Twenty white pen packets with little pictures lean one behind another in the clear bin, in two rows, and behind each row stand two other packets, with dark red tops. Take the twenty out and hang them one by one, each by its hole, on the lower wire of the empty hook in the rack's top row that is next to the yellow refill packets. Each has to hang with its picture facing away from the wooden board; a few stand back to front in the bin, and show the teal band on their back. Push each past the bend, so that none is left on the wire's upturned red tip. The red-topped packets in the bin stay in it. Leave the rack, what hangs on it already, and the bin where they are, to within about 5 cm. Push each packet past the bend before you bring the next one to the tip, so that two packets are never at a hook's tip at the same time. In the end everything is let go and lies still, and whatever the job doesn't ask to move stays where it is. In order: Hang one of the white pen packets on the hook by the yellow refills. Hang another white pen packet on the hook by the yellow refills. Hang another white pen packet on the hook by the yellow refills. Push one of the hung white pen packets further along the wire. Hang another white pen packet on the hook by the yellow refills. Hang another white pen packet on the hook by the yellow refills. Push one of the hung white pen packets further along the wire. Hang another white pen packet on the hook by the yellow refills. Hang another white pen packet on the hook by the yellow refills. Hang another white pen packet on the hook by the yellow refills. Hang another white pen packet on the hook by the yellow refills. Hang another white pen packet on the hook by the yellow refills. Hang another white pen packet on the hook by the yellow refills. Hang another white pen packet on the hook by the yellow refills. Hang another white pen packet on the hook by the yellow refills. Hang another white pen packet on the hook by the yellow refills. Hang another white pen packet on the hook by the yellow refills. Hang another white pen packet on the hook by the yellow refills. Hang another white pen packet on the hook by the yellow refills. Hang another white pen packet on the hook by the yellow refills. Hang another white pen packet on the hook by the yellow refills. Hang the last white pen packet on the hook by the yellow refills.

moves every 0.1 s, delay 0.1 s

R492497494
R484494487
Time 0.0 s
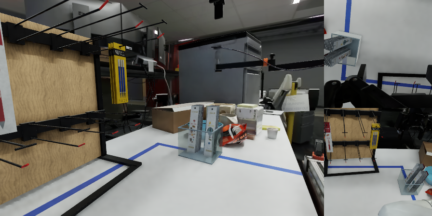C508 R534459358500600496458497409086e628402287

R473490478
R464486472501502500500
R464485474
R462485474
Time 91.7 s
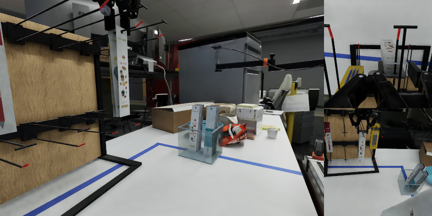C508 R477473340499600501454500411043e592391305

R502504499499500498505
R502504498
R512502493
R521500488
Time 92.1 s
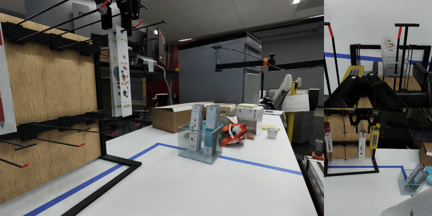C508 R477474341499600500454500411053e593391305

R534498482
R545497476
R548497474
R552498472499503502500
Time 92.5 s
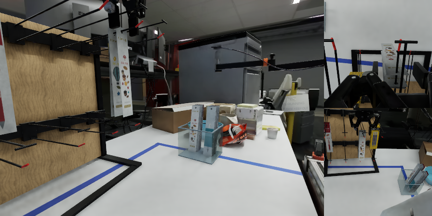C508 R482474338502600501454501411053e596391303

R555499471499504502500
R558501471499506502500
R546502476499506501500
R547504479499511501500
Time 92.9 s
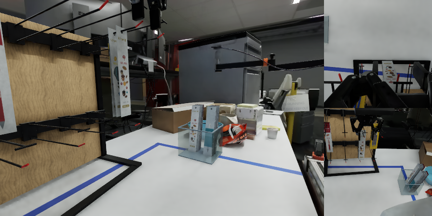C508 R496472332502600501452502412053e609393297

R549506483498516501500
R550508484497518500500
R554510491497520500500
R556511497497521501500
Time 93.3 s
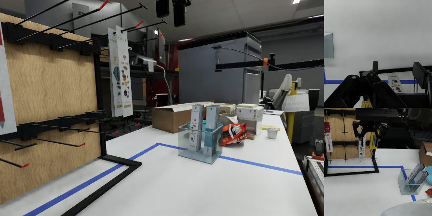C508 R506473329504600500443502418053e618396293

R554512501497521501500
R552514507497522501500
R550516511497522501500
R546516512497521501500
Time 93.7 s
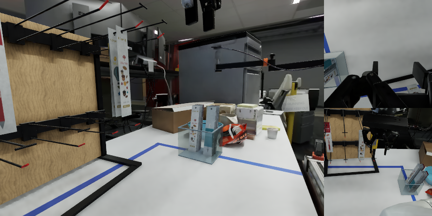C508 R521476333505600498427503432053e627402286

R543518517497522501500
R541519522497522501500
R538519523497521501500
R533520529498521501500
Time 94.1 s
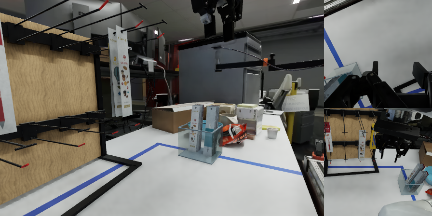C508 R531479339505600495416501446053e630405281

R528520533498521500500
R522519534499520500500
R514520538499521501500
R508522541499521501500
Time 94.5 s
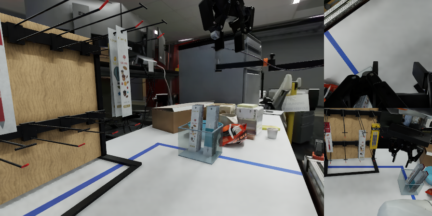C508 R540484350504599491406501465053e627404279

R504522541498521500500
R500522543498521500500
R496520546498521500500
R493516545498520499500
